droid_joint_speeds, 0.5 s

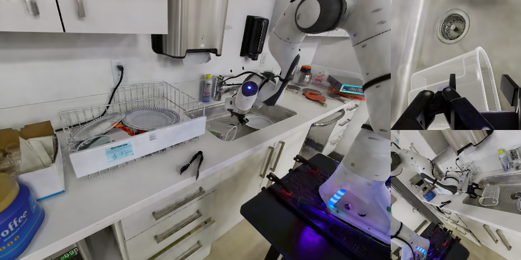R joints 5 36 -16 -118 -111 165 9, 611 -135 28, 46 -46 -76, -88 -13 -46, 60. Camera -29 684 532, 67 -54 -51, -59 -80 7

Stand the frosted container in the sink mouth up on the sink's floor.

[0.03, 0.34, 0.08, 0.28, 0.04, -0.06, 0.10, 0.32]
